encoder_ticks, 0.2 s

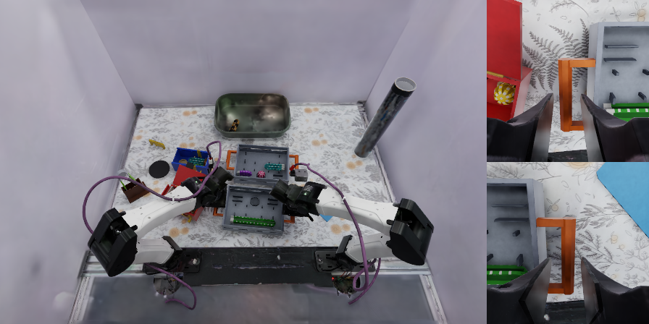R joints 57 75 48 -49 26 60, 170 -131 75, 49 -6 -87, -11 -99 1, 36. L joints -45 71 45 -39 -17 -34, 205 148 77, 49 -6 -87, -11 -99 1, 31. Camera -196 38 975, 54 1 -84, 0 -100 -1
2694,2903,2598,1486,2340,2730,36,1540,2858,2560,1600,1852,1660,31

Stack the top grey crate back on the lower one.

2691,2912,2567,1527,2337,2726,36,1537,2870,2527,1631,1851,1658,32
